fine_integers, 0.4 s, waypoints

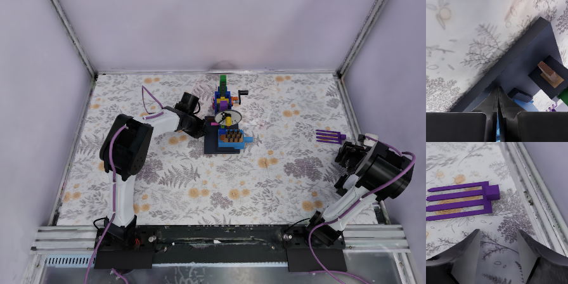R 316 -494 39, 93 -25 -26, -27 -96 -1, 45. L 411 49 28, 41 -30 -86, 69 -52 51, 0. Camera -192 20 958, 51 0 -86, -1 -100 0
31598,-49411,3946,23564,-3272,18043,4490,41069,4879,2845,23716,11803,3296,0

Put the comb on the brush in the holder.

35591,-50438,5446,23930,-2235,18439,3952,39640,5995,459,24551,12100,2903,26
